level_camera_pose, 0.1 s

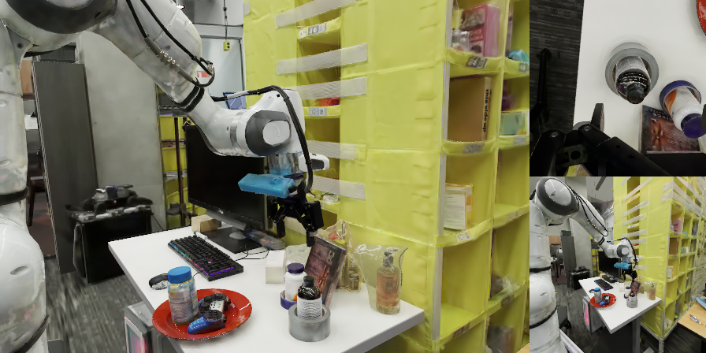R 61 269 793, 7 100 7, -68 0 73, 87. Camera 503, -1 14 99, 100 4 0
R515567448507600507432500573087

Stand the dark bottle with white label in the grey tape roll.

R514568446506600506432500574087
